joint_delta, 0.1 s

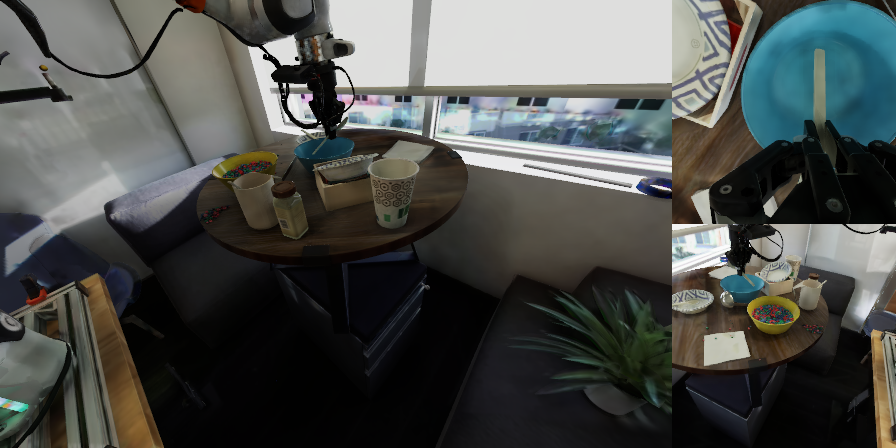R joints -8 37 8 -75 -6 116 9, 746 -33 102, 4 -1 -100, 15 99 -1, 13. Camera 278 -525 301, 53 59 -60, 68 -72 -11

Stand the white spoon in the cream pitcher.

R519353476347475564597487
